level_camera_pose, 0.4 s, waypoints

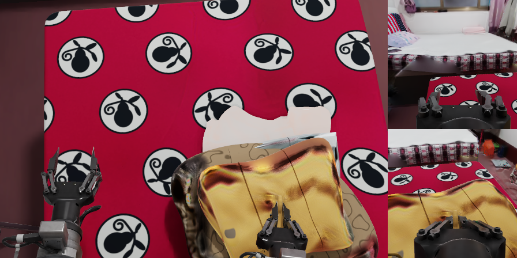R 170 1176 273, 8 58 81, 100 -1 -9, 10. L -233 1133 368, 0 32 95, 100 0 0, 67. Camera 1356, 0 94 35, 100 0 0
R543794318508558581600499491010 L442783342500532595600500500067

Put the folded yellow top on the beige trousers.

R543794318508558581600499491000 L442783342500533595600500500067
